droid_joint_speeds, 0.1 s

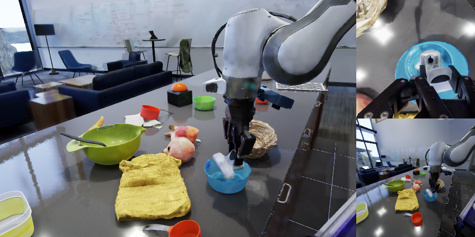R joints 27 -16 15 -155 7 141 -28, 299 264 80, 0 0 -100, -90 44 0, 32. Camera -28 686 399, 75 -55 -37, -60 -80 -4

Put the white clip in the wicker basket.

[0.01, -0.02, -0.02, 0.02, 0.00, -0.04, -0.01, 1.00]
